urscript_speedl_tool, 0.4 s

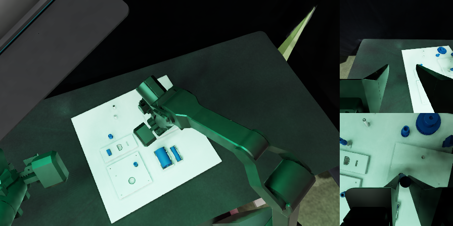R -46 685 294, -23 94 25, 76 1 65, 12. L -314 475 115, -27 66 70, 93 -1 36, 50. Camera 757, -2 90 43, 100 2 0

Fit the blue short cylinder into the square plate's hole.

speedl(in_tool([-0.018, -0.091, -0.009, 0.06, 0.00, -0.16]), a=5) # right
rq_move(255) # right
speedl(in_tool([0.000, 0.000, 0.000, 0.00, 0.00, 0.00]), a=5) # left
rq_move(107) # left
